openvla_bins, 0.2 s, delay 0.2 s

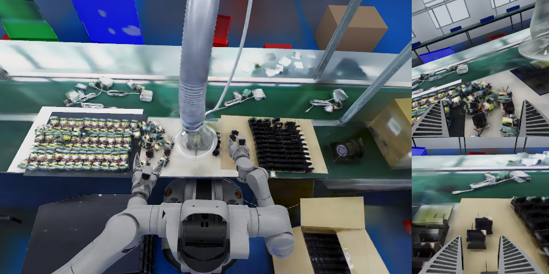R 169 17 1392, -2 -40 92, 100 1 2, 58. L -269 104 1190, 0 -58 81, 94 28 20, 119. Camera 1245, 2 -54 -84

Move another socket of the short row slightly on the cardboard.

127 125 130 126 130 130 126 128 128 128 128 128 128 253
